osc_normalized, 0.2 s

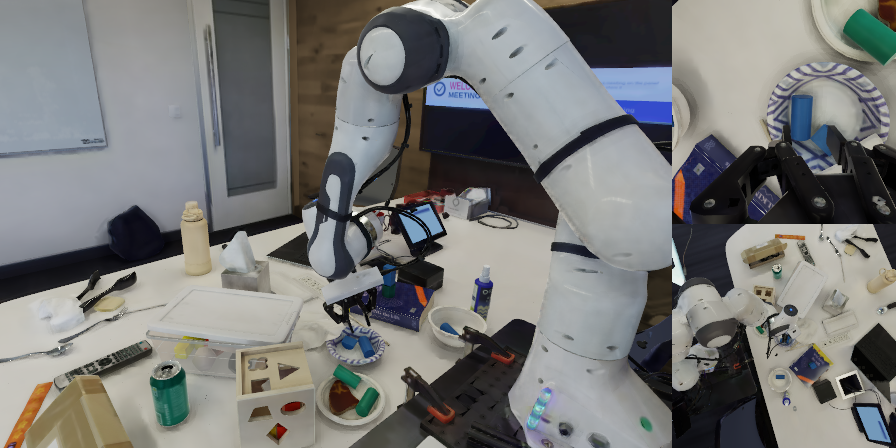R 463 -48 93, -20 -26 -94, 46 82 -33, 40. Camera -98 565 661, 69 -64 -34, -67 -74 2

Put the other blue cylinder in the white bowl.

[-0.001, -0.003, -0.052, -0.004, 0.005, 0.000, 0.08]
